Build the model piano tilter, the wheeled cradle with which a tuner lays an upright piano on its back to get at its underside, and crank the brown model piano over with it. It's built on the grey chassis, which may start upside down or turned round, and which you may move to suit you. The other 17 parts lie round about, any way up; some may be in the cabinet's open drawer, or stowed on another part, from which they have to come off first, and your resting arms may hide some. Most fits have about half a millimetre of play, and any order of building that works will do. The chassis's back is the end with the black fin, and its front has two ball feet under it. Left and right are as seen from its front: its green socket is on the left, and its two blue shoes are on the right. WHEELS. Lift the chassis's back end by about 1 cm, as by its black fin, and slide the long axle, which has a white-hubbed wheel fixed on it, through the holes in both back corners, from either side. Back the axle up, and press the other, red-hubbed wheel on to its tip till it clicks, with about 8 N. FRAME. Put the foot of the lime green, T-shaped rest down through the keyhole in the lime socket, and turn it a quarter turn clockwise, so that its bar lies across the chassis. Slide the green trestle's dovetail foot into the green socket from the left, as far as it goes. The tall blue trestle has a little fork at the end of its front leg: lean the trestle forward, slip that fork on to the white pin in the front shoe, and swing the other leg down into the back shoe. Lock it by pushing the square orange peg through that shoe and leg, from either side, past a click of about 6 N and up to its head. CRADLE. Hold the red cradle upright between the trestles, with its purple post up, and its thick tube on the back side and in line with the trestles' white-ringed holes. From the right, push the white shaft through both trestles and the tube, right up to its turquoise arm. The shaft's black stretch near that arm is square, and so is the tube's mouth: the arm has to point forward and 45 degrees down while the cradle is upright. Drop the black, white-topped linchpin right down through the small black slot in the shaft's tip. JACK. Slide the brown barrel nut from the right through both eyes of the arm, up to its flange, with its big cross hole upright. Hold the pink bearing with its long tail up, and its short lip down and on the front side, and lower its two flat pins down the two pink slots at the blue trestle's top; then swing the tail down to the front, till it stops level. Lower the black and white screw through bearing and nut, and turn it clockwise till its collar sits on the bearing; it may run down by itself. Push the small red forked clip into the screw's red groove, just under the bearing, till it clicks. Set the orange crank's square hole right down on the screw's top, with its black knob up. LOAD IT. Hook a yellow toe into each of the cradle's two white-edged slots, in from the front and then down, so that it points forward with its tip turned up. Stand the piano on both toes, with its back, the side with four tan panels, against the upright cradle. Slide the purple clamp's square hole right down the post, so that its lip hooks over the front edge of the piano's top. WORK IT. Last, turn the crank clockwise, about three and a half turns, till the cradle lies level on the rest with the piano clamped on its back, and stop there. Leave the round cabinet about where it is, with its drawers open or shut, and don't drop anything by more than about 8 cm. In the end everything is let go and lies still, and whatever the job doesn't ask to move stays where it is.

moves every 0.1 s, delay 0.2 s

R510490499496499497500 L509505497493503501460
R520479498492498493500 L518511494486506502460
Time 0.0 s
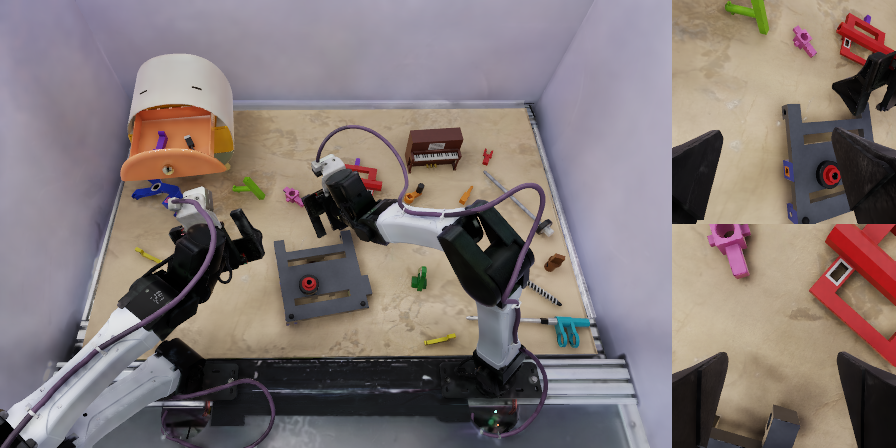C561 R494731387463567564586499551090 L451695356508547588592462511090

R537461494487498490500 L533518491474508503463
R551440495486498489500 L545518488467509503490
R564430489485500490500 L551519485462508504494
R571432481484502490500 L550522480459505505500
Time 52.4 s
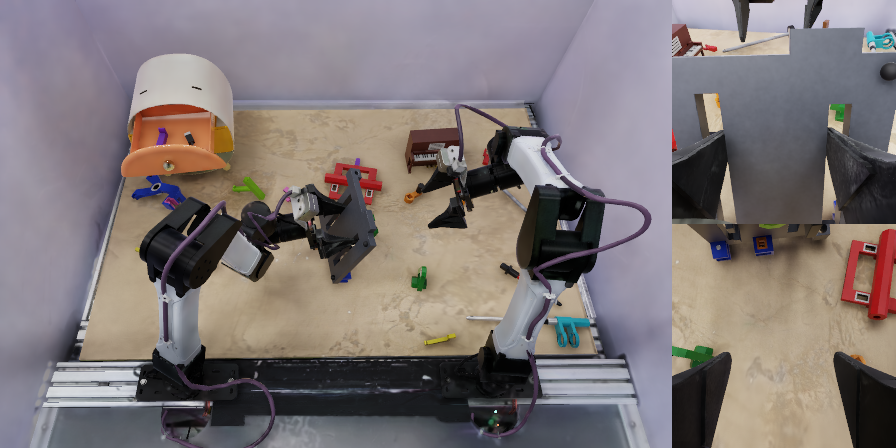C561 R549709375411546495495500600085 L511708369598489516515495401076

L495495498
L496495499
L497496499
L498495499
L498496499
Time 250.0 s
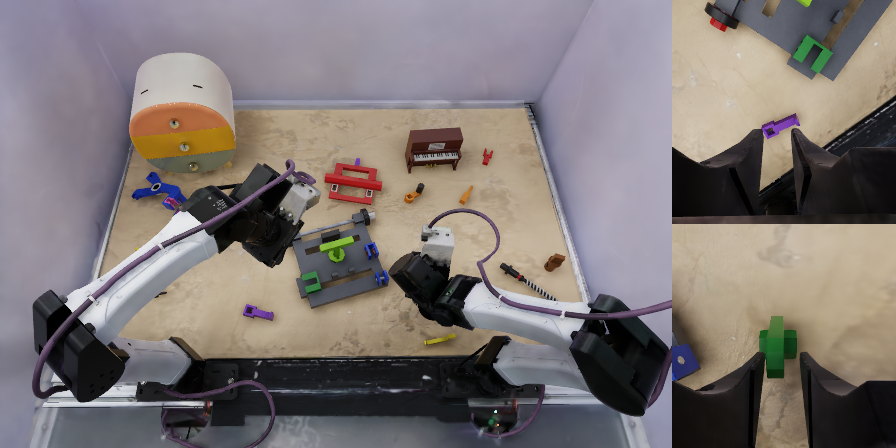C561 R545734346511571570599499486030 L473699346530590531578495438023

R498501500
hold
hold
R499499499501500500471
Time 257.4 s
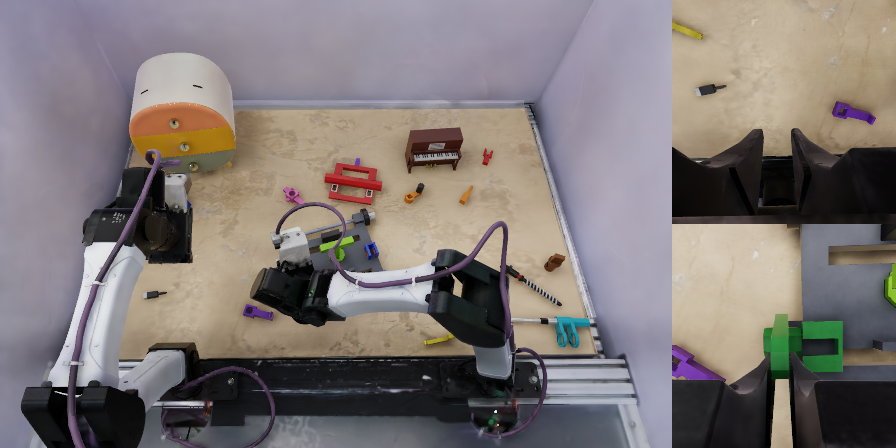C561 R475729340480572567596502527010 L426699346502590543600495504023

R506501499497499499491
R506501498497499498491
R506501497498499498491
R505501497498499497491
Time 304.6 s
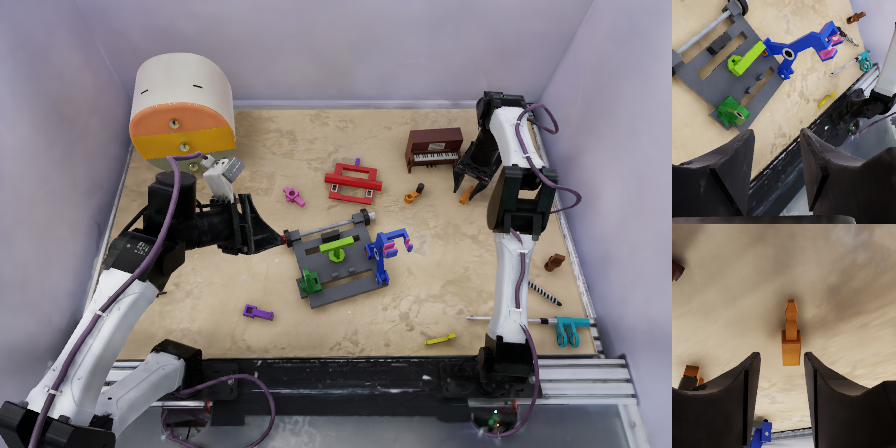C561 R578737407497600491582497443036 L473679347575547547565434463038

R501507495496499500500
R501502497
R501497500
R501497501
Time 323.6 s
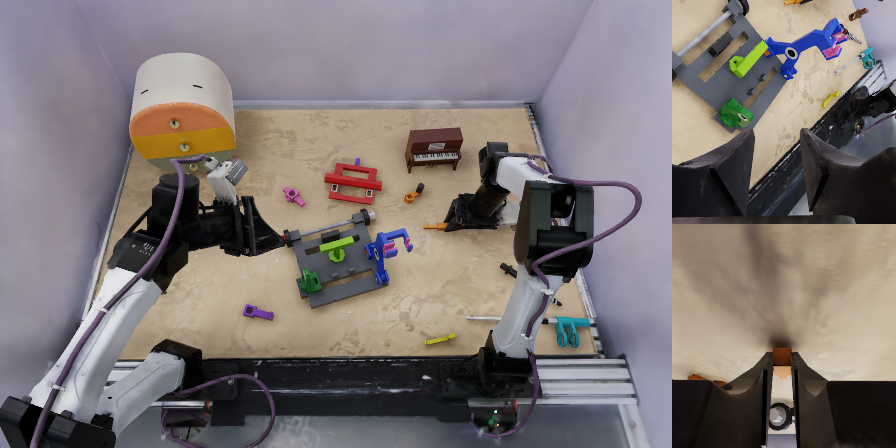C561 R568739386485599499494498400015 L474684348576547545564436459038

R448462476501483507490 L538544542534533498500
R431472466500476509490 L540530551536530497486
R426482462499473511490 L540522557536527496486
R439496464498477510490 L535516550536522496489
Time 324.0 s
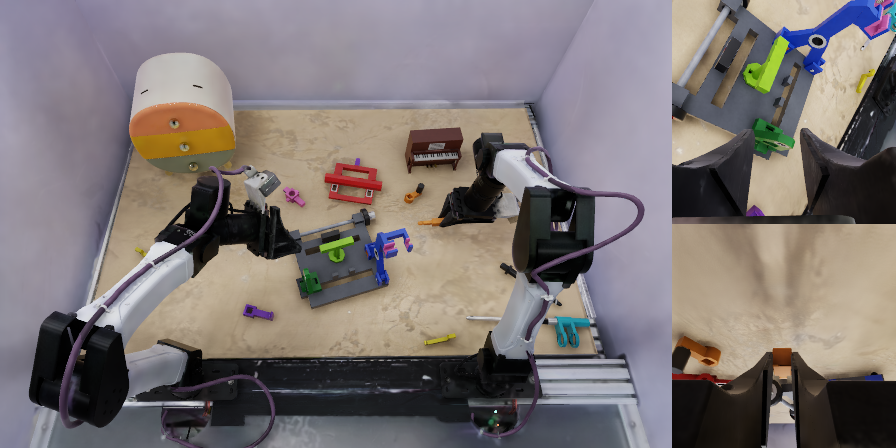C561 R560730384483599499503499400015 L482705357584544531553444436036

R453504469498482509490 L531508544538518495500
R473512480499489506490 L523502529538514494500
R485516491501494505490 L519502518535511495500
R493517497502497503490 L513505508530509496500
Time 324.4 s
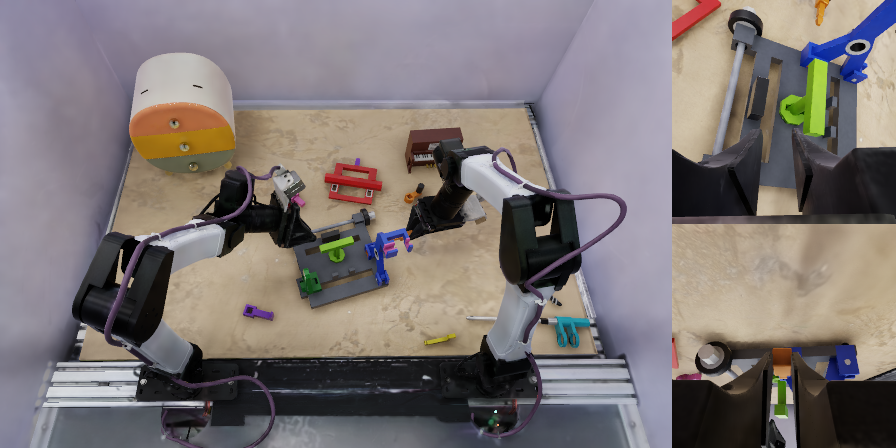C561 R541729374477597491526497403015 L490717370589538525539462416025

R496517499501498503490 L509509502525507497500
R496514498500498502490 L507507501520505497500
R497511497 L506504500517504497500
R497509496 L506499501513504498500
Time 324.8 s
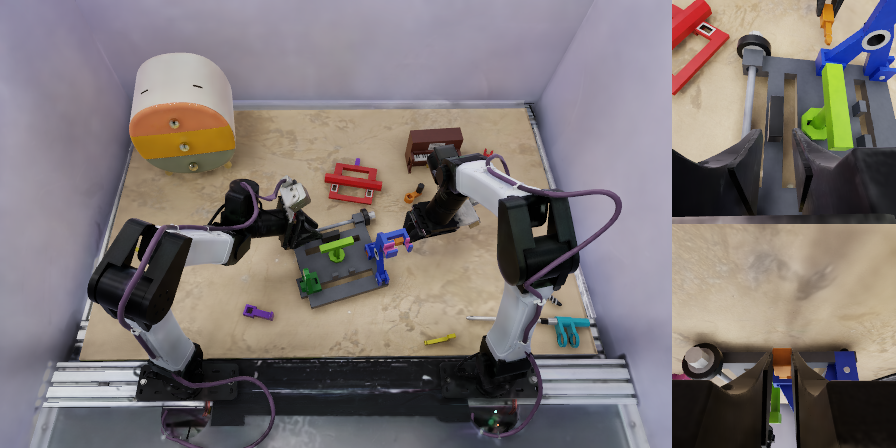C561 R539732373475597492528500404015 L493721372592529526532483407025

R497507494 L505496501509503498500
R498507494 L504496501506502499500
R498507494 L503499499503502499500
R498506494 L503501498
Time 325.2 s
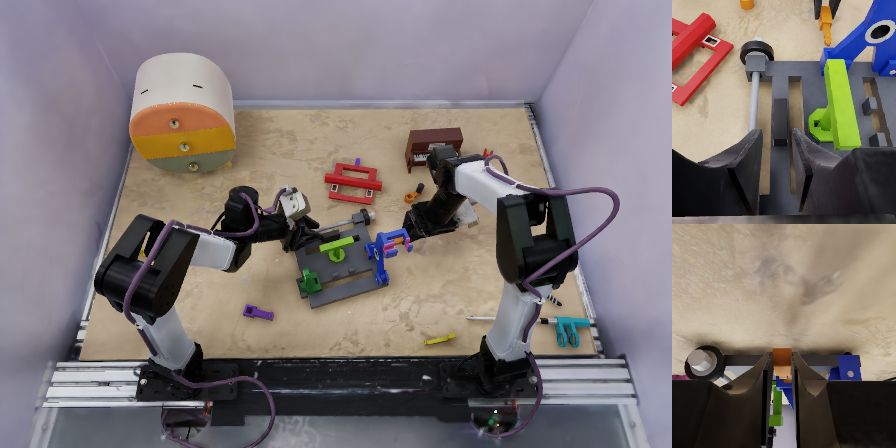C561 R538733374475597493529500404015 L494722372593525528530492405025

R498504496 L503502497
R498501498 L502503496
L502502496
L501502497
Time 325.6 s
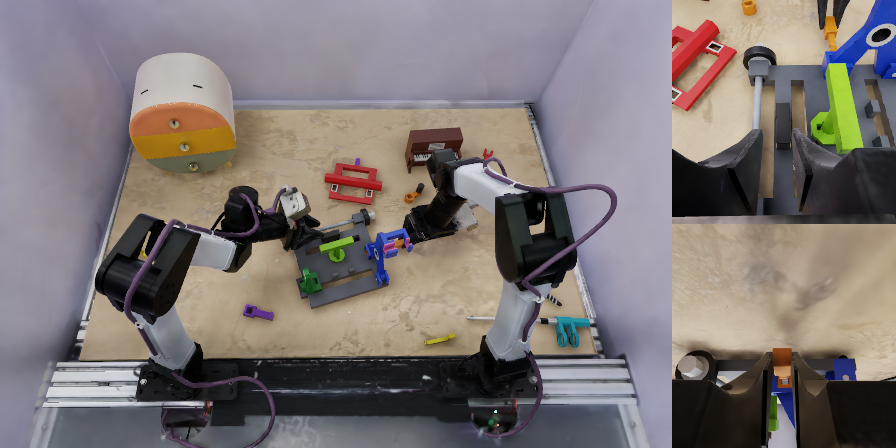C561 R538734372474596491530499404015 L494721373593524528530494405025

L500500499
hold
hold
L505506502
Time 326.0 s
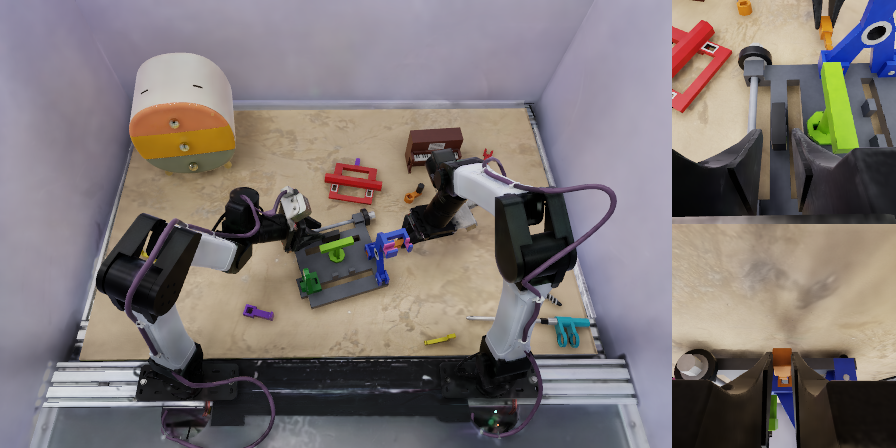C561 R538734372474596491530499405015 L495722372594524527529495404025

L510511503
L510510503
L511508506
L509503510501497499500
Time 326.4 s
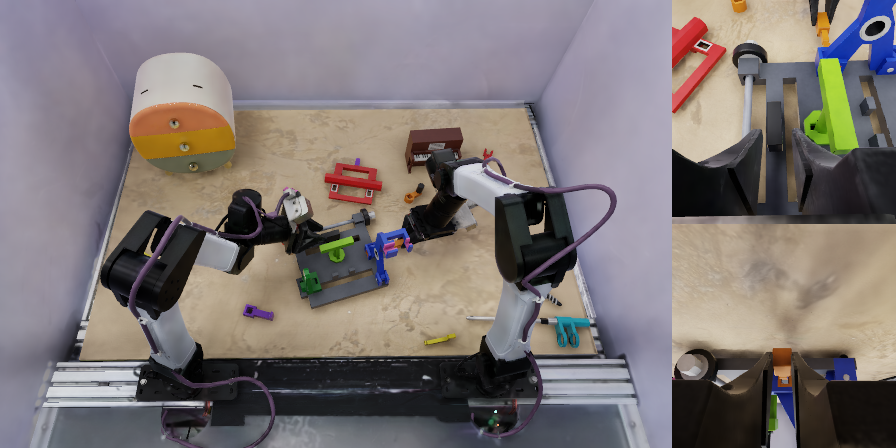C561 R538734372474596491530499405015 L496724371594524524527494404025

L510506512500497500500
L509508511499496500500
L507509510497496501500
L506508508497496501500
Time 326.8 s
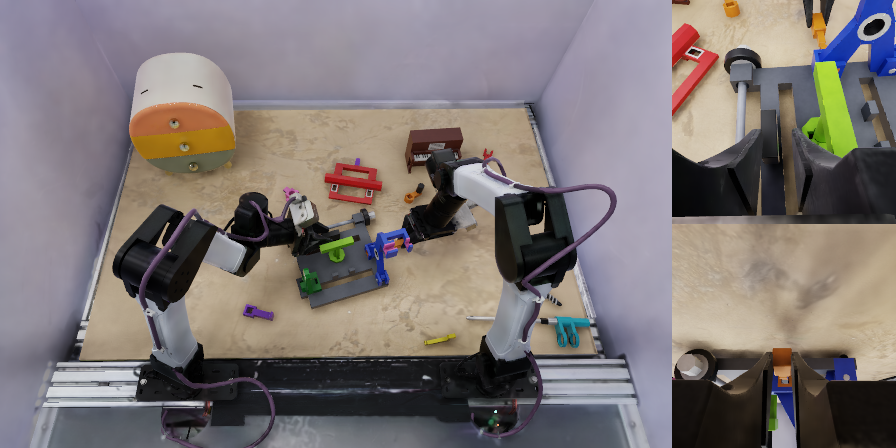C561 R538734372474596491530499405015 L499726371595522523525496403025

L508504508498497500500
L509503508498497500500
L508502508498498499500
L506499507
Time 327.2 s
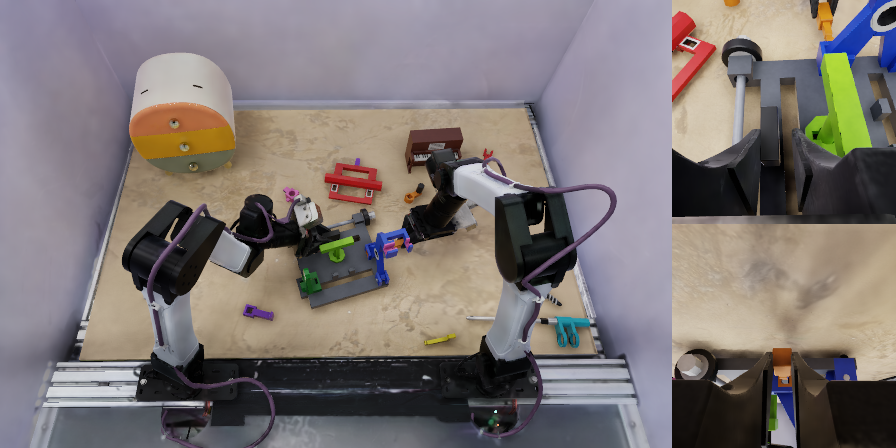C561 R538734372474596491530499405015 L500730372594524524526495404025

L505497507
L504495507
L504495507
L504495507
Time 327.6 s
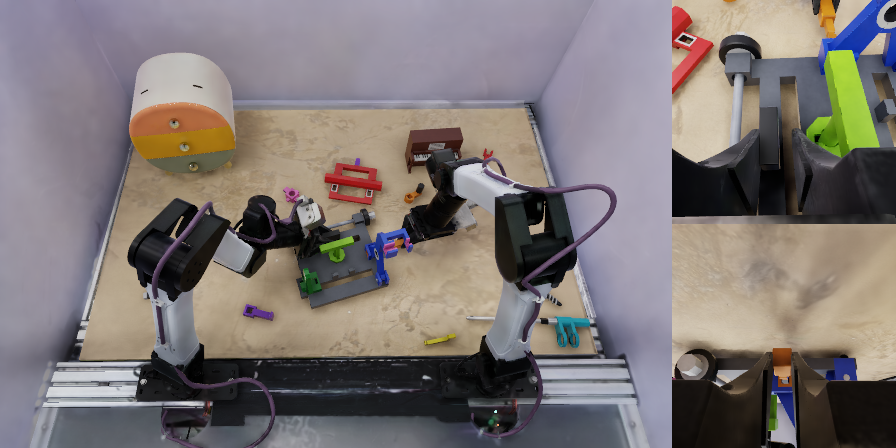C561 R538734372474596491530499405015 L501731372594525524526494404025

L503495506
L501496505
L500499503
L499500502
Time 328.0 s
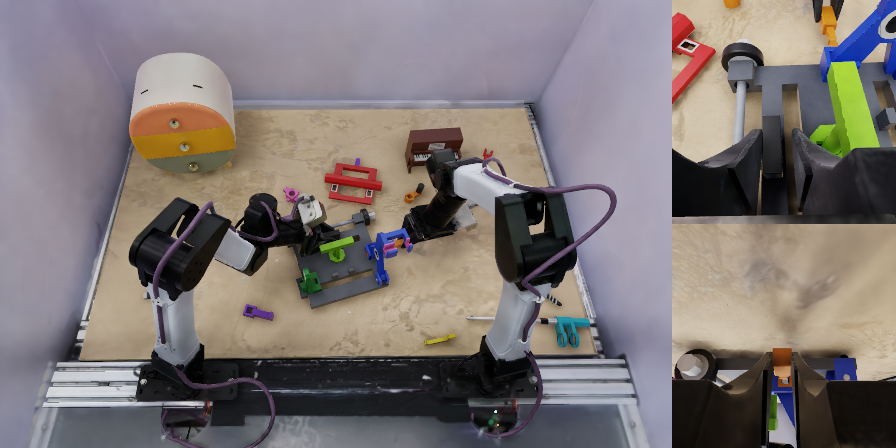C561 R538734372474596491530499405015 L502730373594524524527493404025

hold
L499500501501499501475
L500500501501499501475
L500500500501499501485
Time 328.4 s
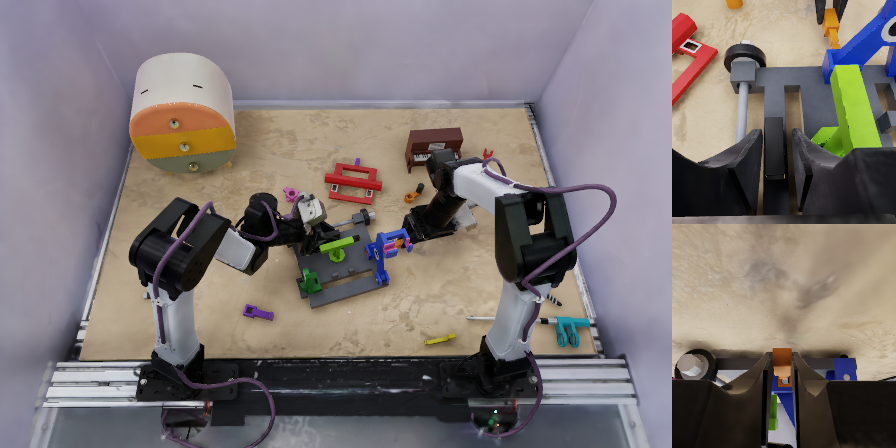C561 R538734372474596491530499405015 L502730374594524525528493404020

L500500499500500500486
L500500499500500500486
L500500499500500500486
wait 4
R500500500499501502490
R499499499499503504490
R498499499498503505490
R497499498498504506490
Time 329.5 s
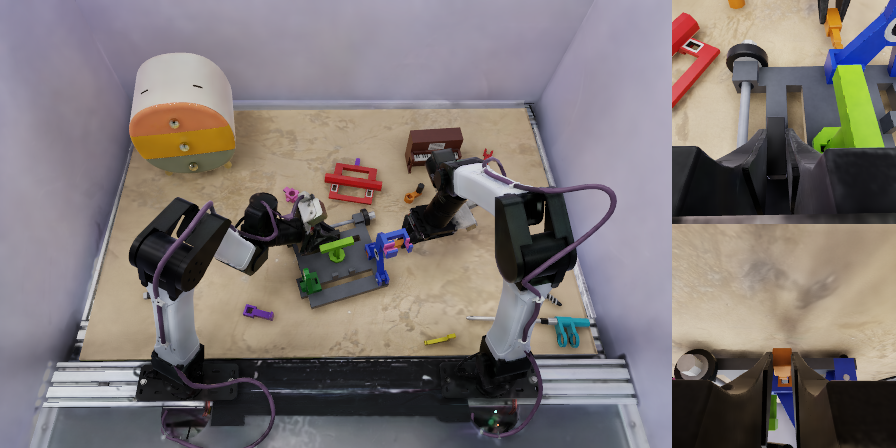C561 R538734372474596491530499405015 L502730374594524526528493404014

R497497501499503505490
R498498502500503504490
R499497504500503503490
R500498505501503502490
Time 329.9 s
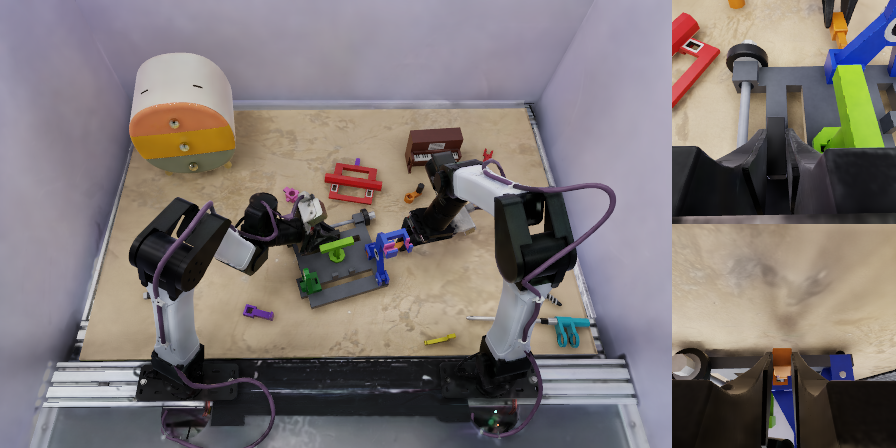C561 R537735370471595488530497405015 L502730374594524526528493404014

R500498505501503502490
R501498505501502502490
R501498505
R501498504
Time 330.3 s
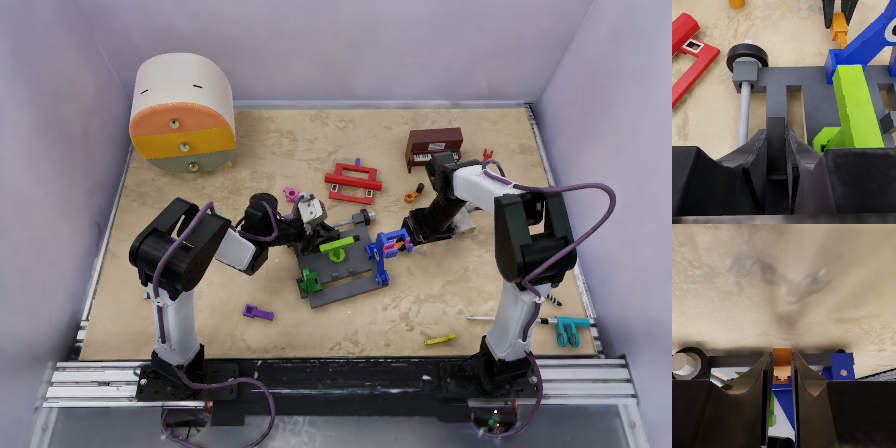C561 R536734370470595488529497404015 L502730374594524526528494404014

R501499504
R500499502
hold
hold
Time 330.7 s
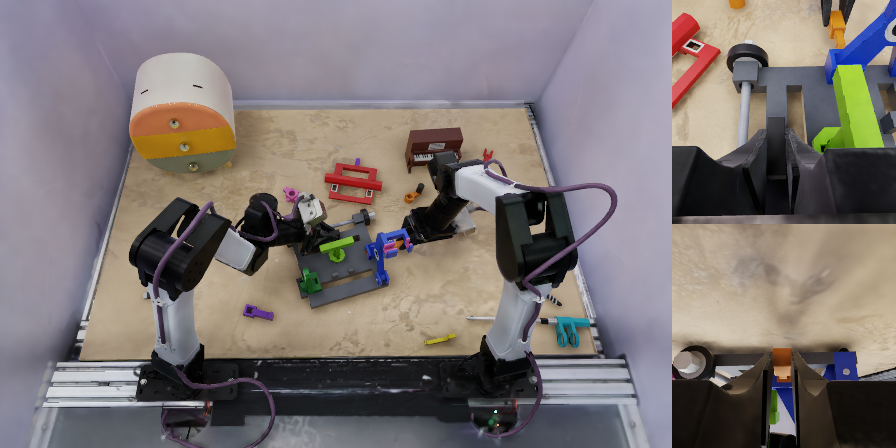C561 R537734371469594489528498404015 L502730374594524526528494404014

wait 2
R499499500501501498490
R497500499503501496490
R497500499503501495490
R498499499504501494490
R497497500504500495490
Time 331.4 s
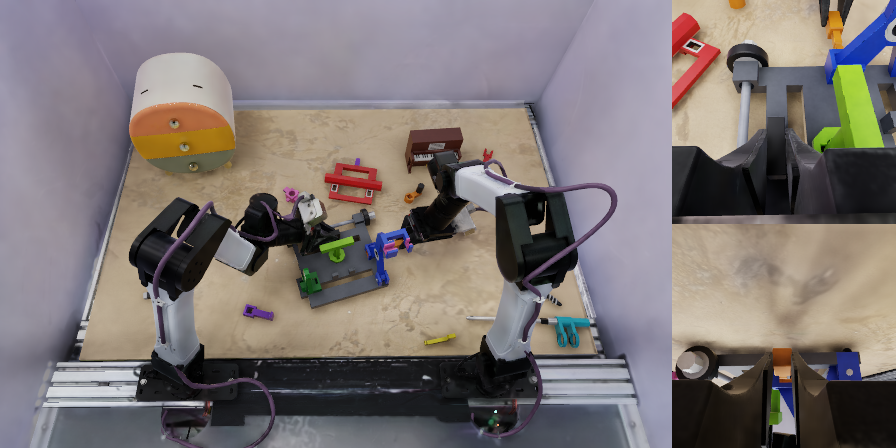C561 R537734372469594490526498403015 L502730374594524526528494404014

R498498500504499496490
R499498500503499497490
R499499500502499497490
R499499499502498497490
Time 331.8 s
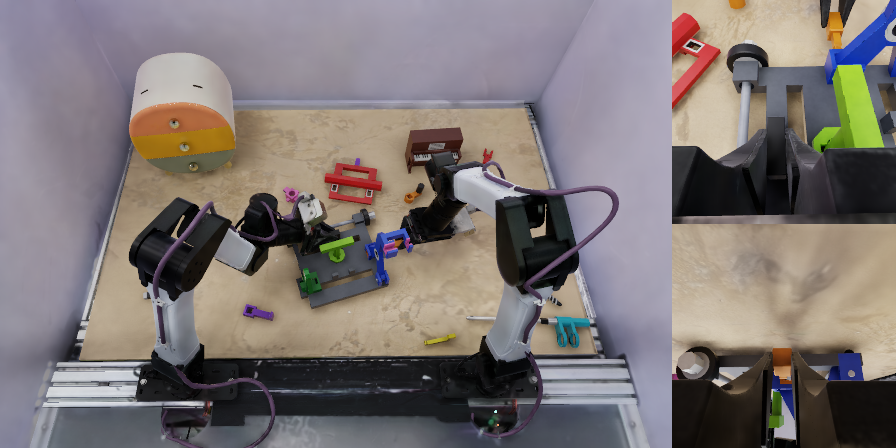C561 R536734372471595492525499403015 L502730374594524526528494404014

R499499500502498498490
hold
hold
hold
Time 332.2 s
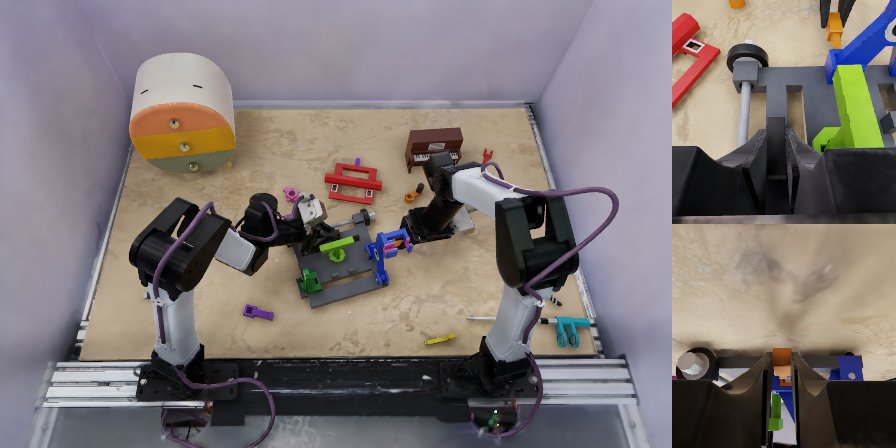C561 R536734372473596493525500403015 L502730374594524526528494404014

hold
R502499499
R504498499
R504498499
R504499499
R504500499
R504500499
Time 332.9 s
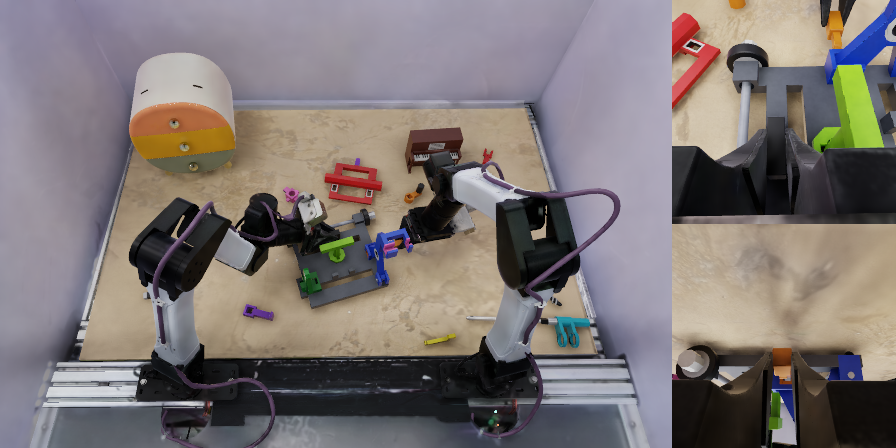C561 R536734372473596494526501403015 L502730374594524526528494404014

R504500500
R503500500
R503500499
R503500500
R502500500
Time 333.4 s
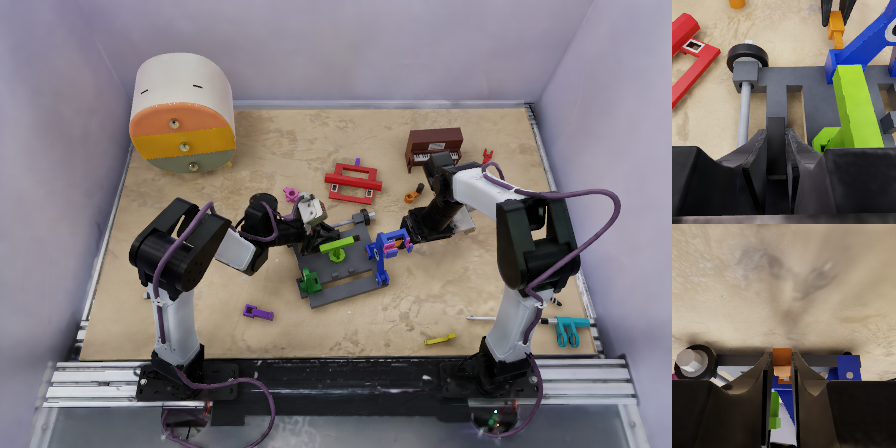C561 R536734371473596494527501404015 L502730374594524526528494404014

R502500500
hold
hold
hold
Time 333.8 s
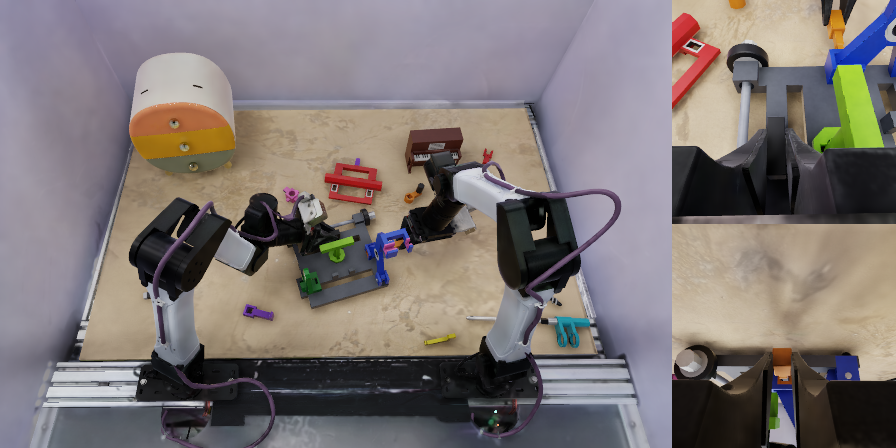C561 R537734371473596494527501404015 L502730374594524526528494404014

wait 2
R498500501500500501490
R497499500
R495499500500500502490
R494499500500500503490
R493499500499500504490
R492499499499500504490
R493500500499500503490
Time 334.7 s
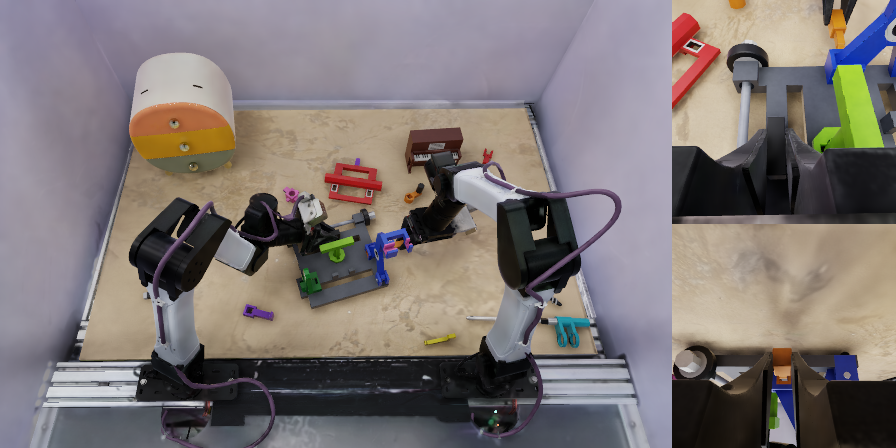C561 R537734371473596493527501404015 L502730374594524526528494404014

R494500500
R495500500
R495500500
R495500500
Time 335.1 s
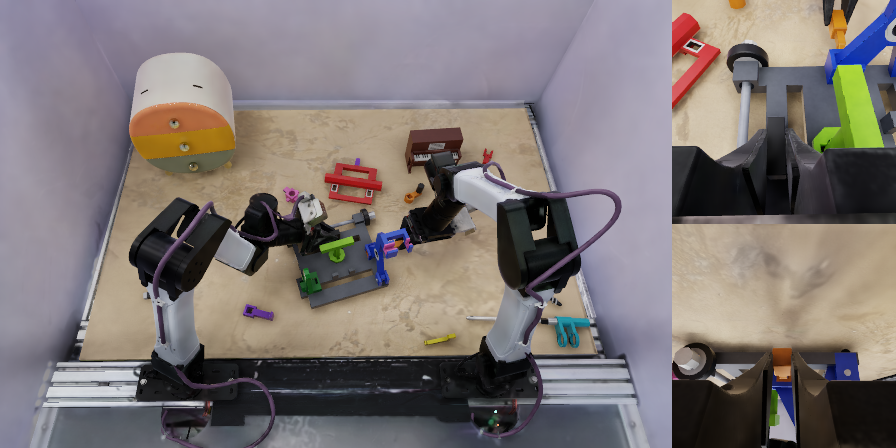C561 R536733371472596493527501404015 L502730374594524526528494404014

R495501500
R496501500
R496501501
R497500501
R497500501
R497500501
R497500501
R497500501
R498499501
R499499502
R499499502
R499499502
